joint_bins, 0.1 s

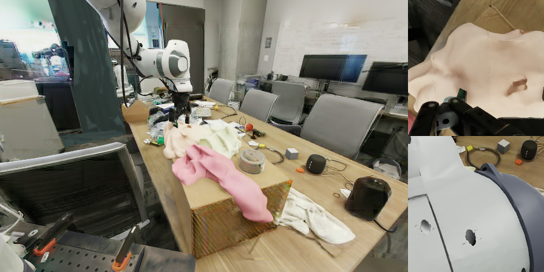R joints -9 27 2 -101 -2 125 97, 642 -88 324, -3 0 -100, 97 -22 -3, 89. Camera -33 -338 643, 87 19 -45, 21 -98 1

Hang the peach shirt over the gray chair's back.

128 128 128 128 128 129 128 142
